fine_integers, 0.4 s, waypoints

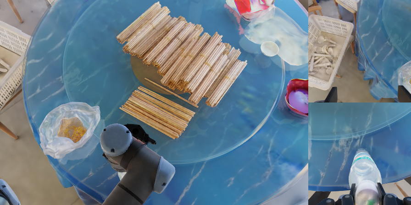R 280 -107 193, 0 0 -100, -32 -95 0, 34. L 374 455 405, 49 3 -87, 0 -100 -3, 88. Camera 61 -241 1223, 41 8 -91, 19 -98 0
27974,-10655,19336,-30990,5112,-30,3419,37384,45527,40478,-30109,56,-7950,8758

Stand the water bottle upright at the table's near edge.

28722,-10936,21932,-30997,5113,-43,5835,37383,45529,40482,-30109,56,-7950,8760
